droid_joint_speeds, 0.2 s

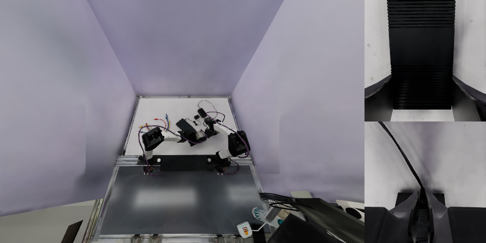R joints 18 84 47 -52 9 91, 212 -224 30, 5 -15 -99, -95 -30 -1, 7. L joints -65 108 59 0 5 6, 177 -101 19, 19 -63 -75, -96 -29 0, 65. Camera -171 11 954, 52 0 -86, -1 -100 -1

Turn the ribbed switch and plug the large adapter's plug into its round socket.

[-0.07, 0.00, 0.00, 0.01, -0.02, -0.04, 1.00, 0.00, 0.01, 0.01, 0.00, 0.00, 0.00, 0.44]
